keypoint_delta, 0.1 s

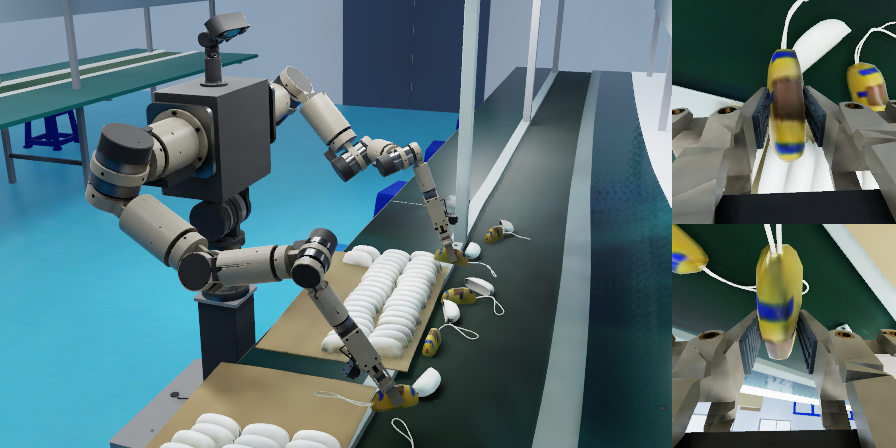R 110 797 1221, 52 85 6, -27 10 96, 27. L 327 797 1926, 35 93 -11, -5 -10 -99, 27. Camera 861, 0 34 94, 100 0 0

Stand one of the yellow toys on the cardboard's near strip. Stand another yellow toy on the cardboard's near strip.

R500500500492503526507498474 L473493490479504502487500447
